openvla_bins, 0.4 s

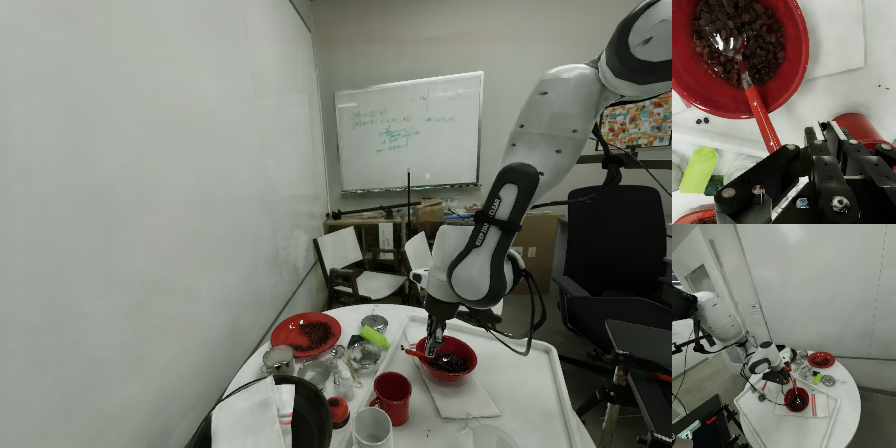R 239 322 684, -11 96 27, -24 24 -94, 6. Camera 632, -8 -97 -24

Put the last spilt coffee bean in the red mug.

93 140 115 125 147 117 0
